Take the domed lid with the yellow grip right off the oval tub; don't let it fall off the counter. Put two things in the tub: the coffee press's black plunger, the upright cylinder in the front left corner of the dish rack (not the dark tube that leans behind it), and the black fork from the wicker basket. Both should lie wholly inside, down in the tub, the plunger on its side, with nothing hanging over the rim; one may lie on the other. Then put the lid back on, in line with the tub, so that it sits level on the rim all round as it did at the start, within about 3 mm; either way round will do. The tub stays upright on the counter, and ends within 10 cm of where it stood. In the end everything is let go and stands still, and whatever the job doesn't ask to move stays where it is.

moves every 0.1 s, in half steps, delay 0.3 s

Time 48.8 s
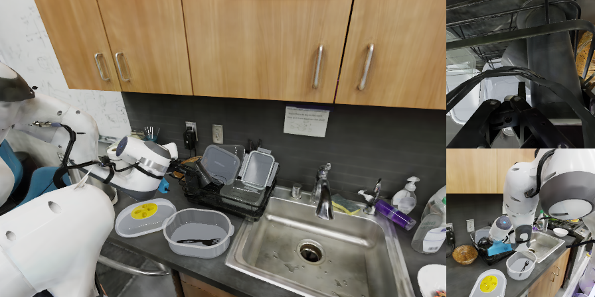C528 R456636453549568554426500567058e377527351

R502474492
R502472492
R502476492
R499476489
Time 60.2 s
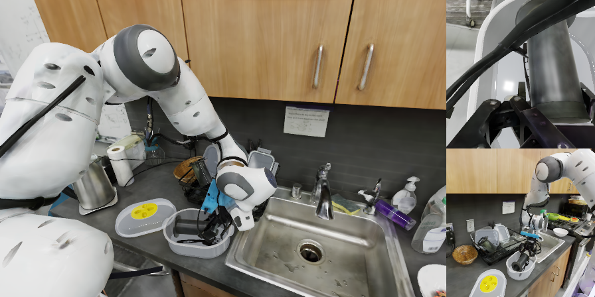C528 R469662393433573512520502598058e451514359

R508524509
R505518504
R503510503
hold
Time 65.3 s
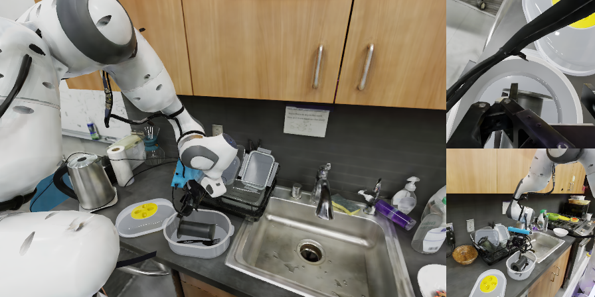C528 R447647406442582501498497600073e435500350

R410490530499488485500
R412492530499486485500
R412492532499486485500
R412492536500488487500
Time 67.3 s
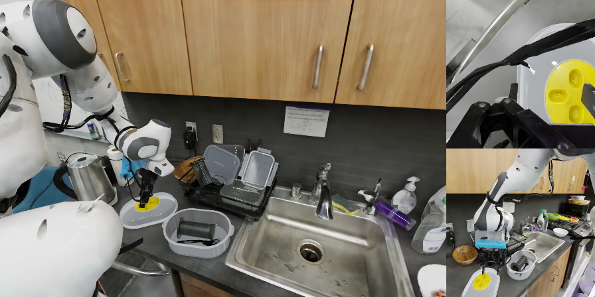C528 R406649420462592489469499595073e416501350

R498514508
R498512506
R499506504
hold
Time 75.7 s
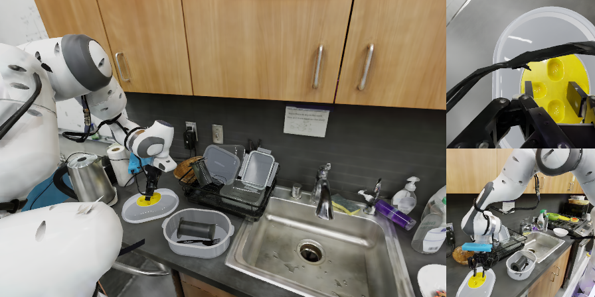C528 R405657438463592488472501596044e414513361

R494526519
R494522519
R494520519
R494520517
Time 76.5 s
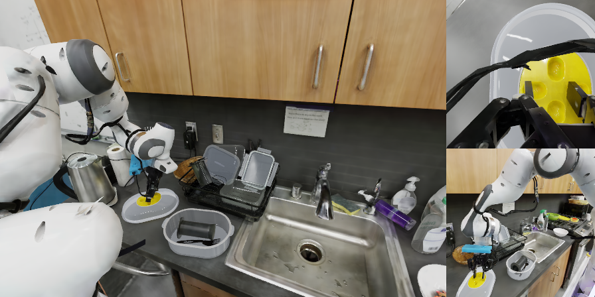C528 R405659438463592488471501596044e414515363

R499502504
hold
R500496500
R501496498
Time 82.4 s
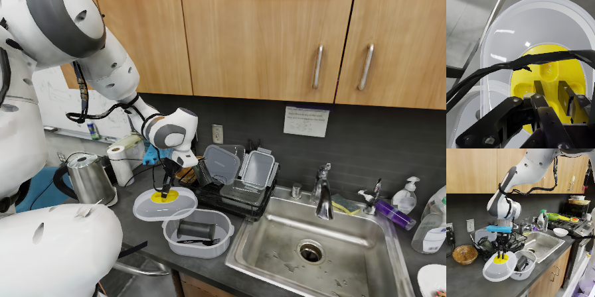C528 R433639418462592490492508599024e425496346

R572472441493520502490
R574472442493522502490
R573472444495522503490
R549474461497516503490
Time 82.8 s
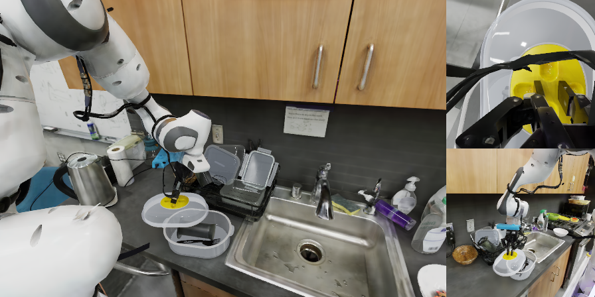C528 R445639408461592490502511599024e429493342

R545476466497514503490
R539478471495512503490
R541482471495512503490
R540482475495512503490
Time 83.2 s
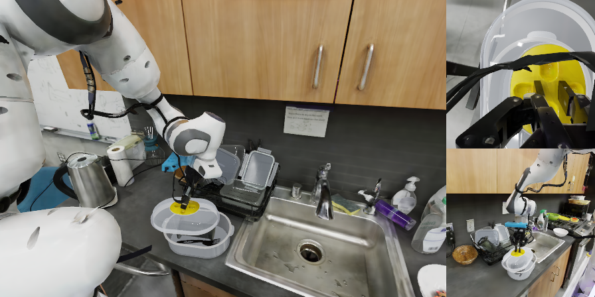C528 R455638400461592492511513598024e433491339

R535482478496510505490
R526480485496508505490
R518486491498506506490
R509490497498504506490
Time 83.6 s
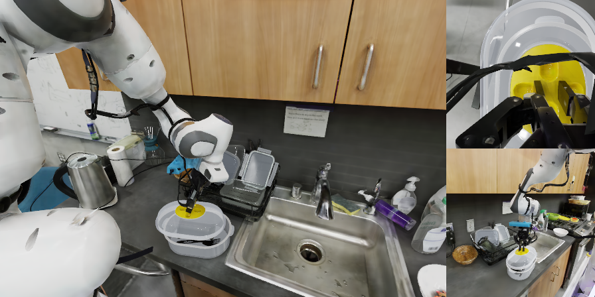C528 R461638395461592492516515598024e435490337

R506496500
R506500502
R508506502
R509508505
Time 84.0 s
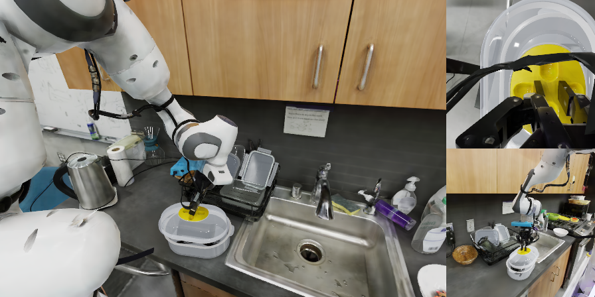C528 R464638393461592493519516597024e436490337

R508506507
R507504511
R506500513
R506500515
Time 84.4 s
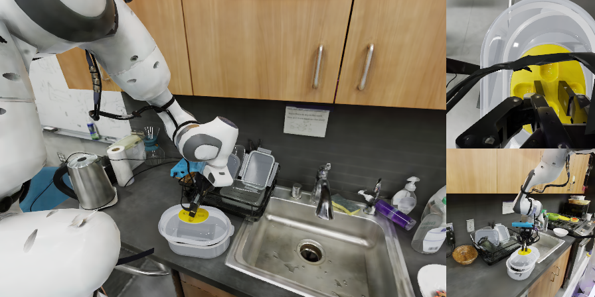C528 R464639392460591492519517597024e436491337

R506498515
R506498515
R504498512
R501498509
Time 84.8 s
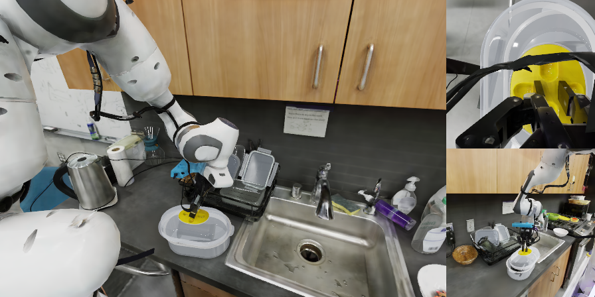C528 R464640392460591492519517597024e436491338

R500500506
hold
hold
hold
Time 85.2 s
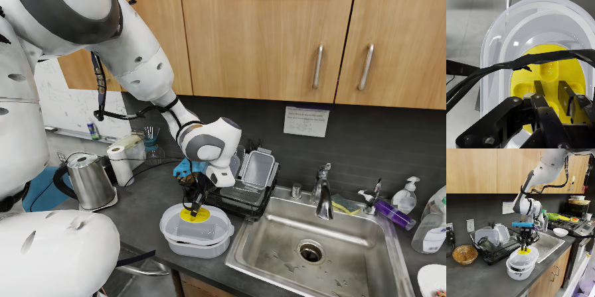C528 R465639393459591493519516597024e437491338

hold
hold
hold
R499506502501502498490
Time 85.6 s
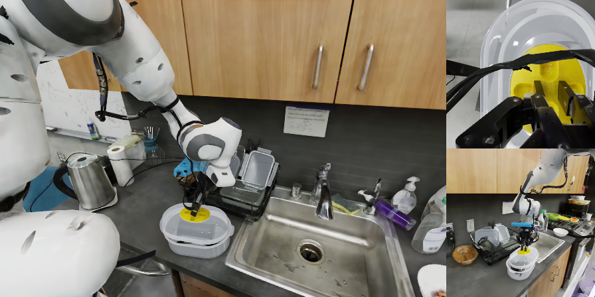C528 R465640394458591492519517597024e437492339

R501512504501504498490
R501512504
R502516507501504496490
R505518510502504494490
R508516509502504494490
R511514512502502494490
R512510514502500494490
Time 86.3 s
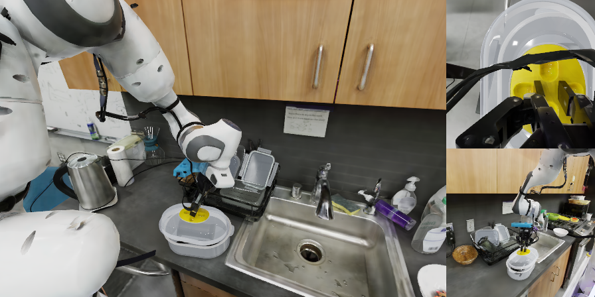C528 R464641394457590493521517596024e437492340

R513508519502500494490
R512508521502500494490
R510508516
R510508509
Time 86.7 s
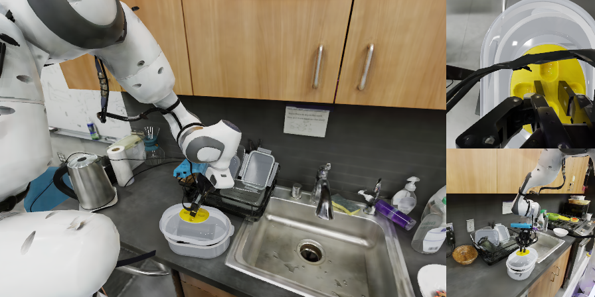C528 R464642395458590494521517596024e437493341

R509506505
R508506502
R508506502
R506504502
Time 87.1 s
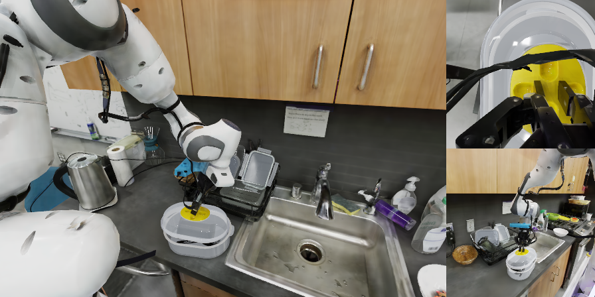C528 R464642397458591494521516596024e437494342

R504504501
hold
hold
hold
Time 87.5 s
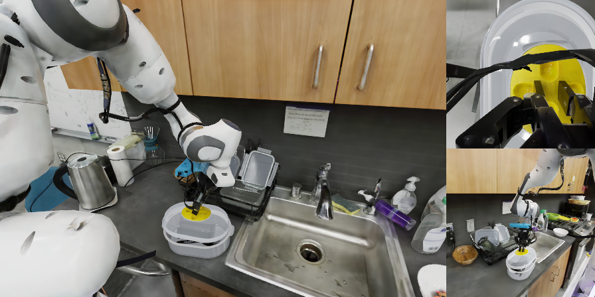C528 R465642397459591494521516596024e437494342

R499506497504502499490
R499508497511502497490
R497512495516500497490
R497512489516498497490
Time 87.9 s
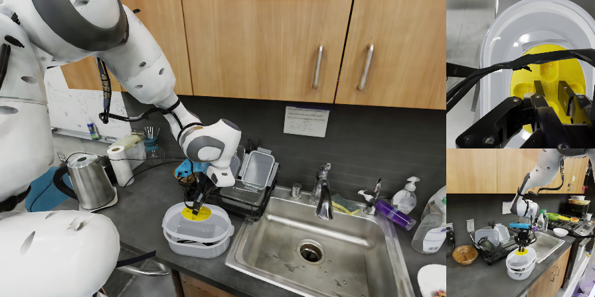C528 R465642398460591494521515596024e437494342

R494510485515498499490
R495506484515498499490
R495504484515496499490
R495504484513496498490
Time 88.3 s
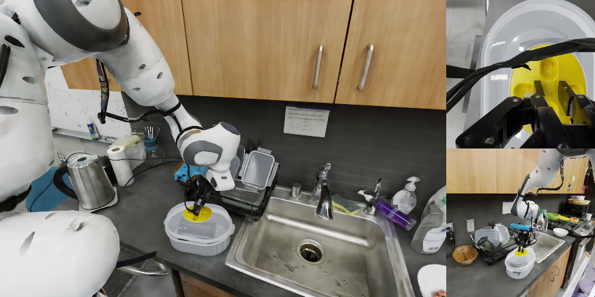C528 R466645399461592501523509597024e437494342

R492502485513496498490
R492502485511498497490
R492500485509498499490
R492500485506496500490
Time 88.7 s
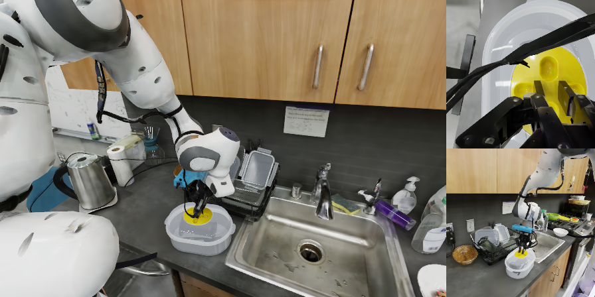C528 R466646398462592506523503597024e437494342

R492500485
R492500485
R492500485
R492500485
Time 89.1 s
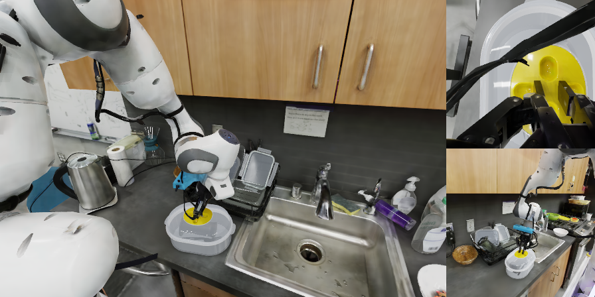C528 R466647398462592510524499597024e438493341

R492500485
R492500485
R492500485503496499519
R492500485503496499519
R492500485503496499519
R494498487502496501511
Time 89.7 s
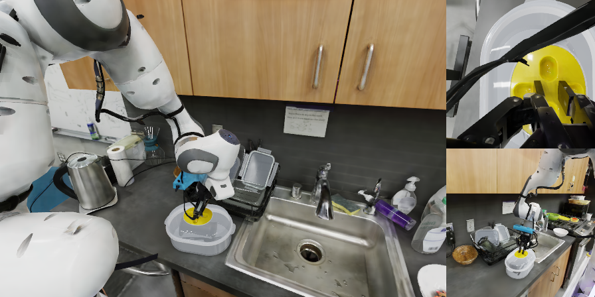C528 R466647398462592510524499597024e438493341

R496494494
R497492497
R497492497
R496492499
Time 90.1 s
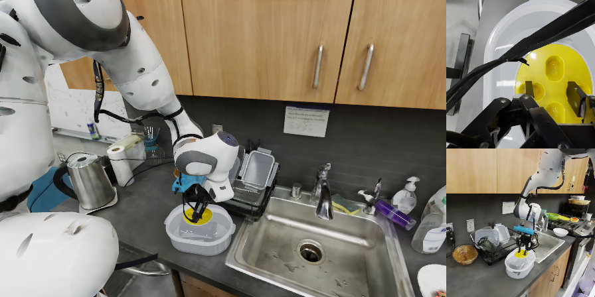C528 R466648397463592510523499597043e438493341

R498492499
R497494501
R499494502
hold
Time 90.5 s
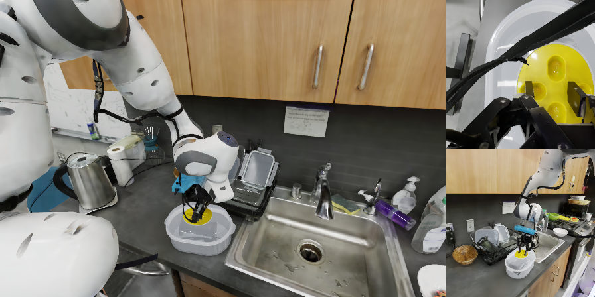C528 R465647396463592510522499598043e438493341

hold
hold
R501478498
R499454497
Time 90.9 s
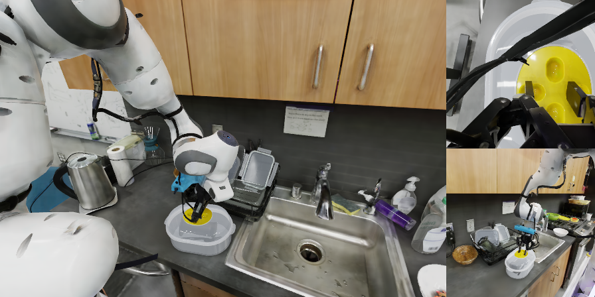C528 R465646396462592510522498598043e438492340

R497422491
R491398482
R480382470
R472374463
R470408469
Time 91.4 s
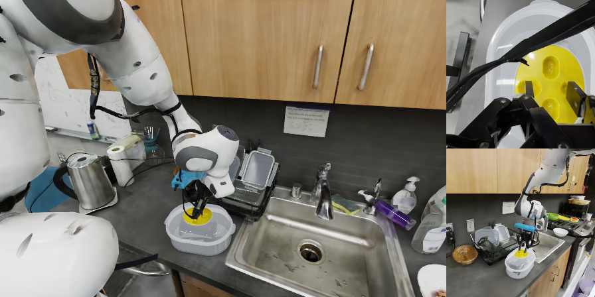C528 R466641396463593510521497598043e438490335

R473442479
R480476485
R487496489493504502500
R492504491492502499500
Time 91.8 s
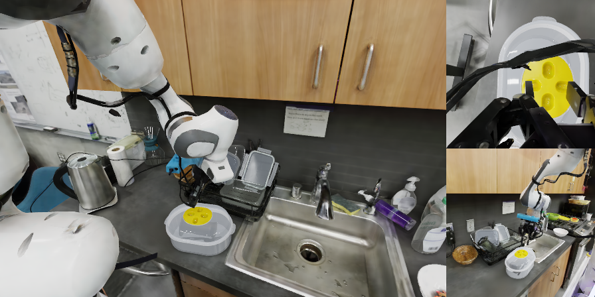C528 R465626393463592512521496598043e438483319

R497504497494502500500
hold
hold
R506500502
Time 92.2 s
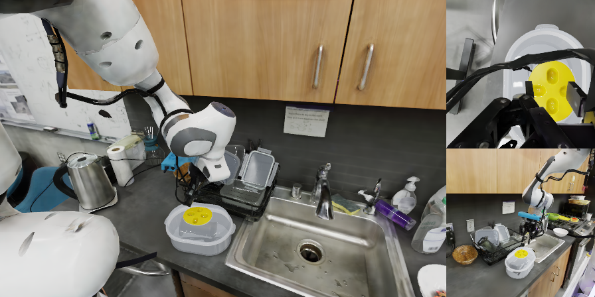C528 R463624391463592511522497598043e438482313

R505500504
R504500506
R503500505
R503502505
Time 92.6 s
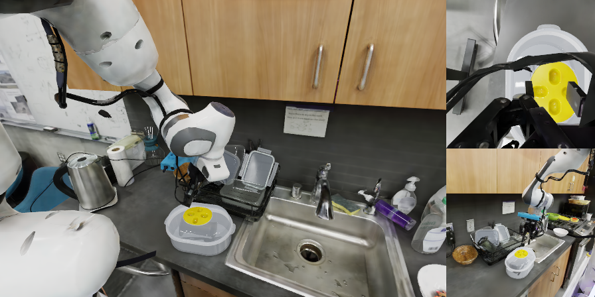C528 R463624391462592511523498597043e438482314

R503502503
hold
hold
hold
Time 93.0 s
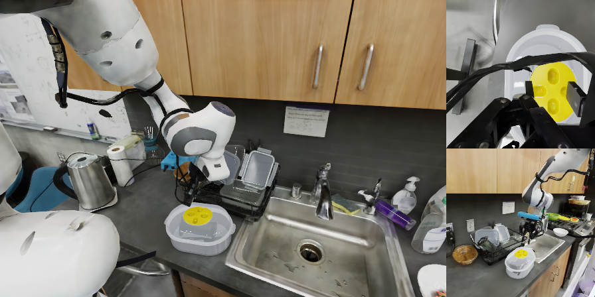C528 R463624391462592511523498597043e438482314

hold
hold
hold
hold
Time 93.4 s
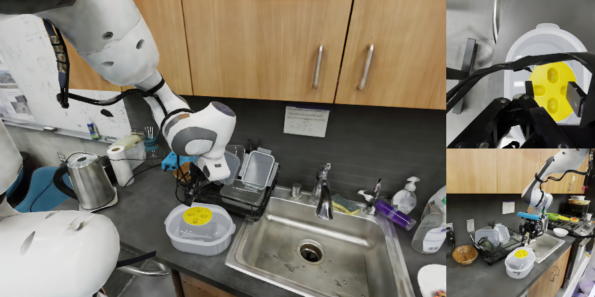C528 R463624392463592510523498597043e438482314

hold
hold
hold
hold
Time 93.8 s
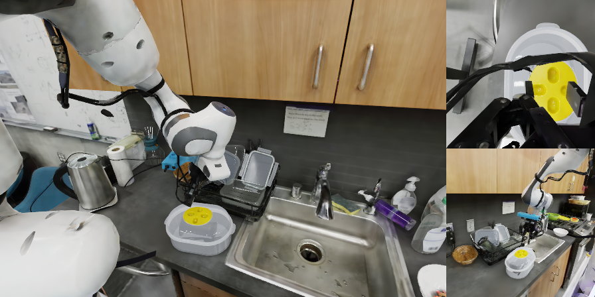C528 R463624392463592510523498597043e438482314

hold
hold
hold
hold
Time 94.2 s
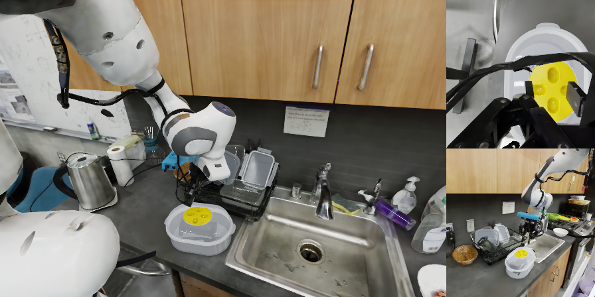C528 R463624392463592510523498597043e438482314

hold
hold
hold
hold
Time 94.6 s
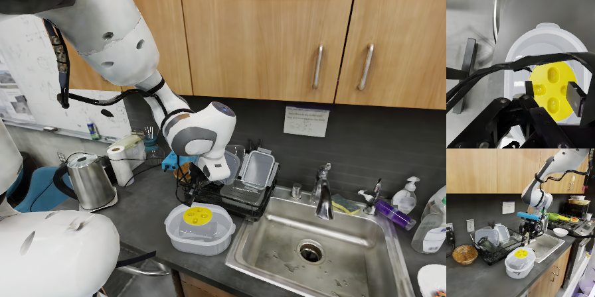C528 R463624392463592510523498597043e438482314

done
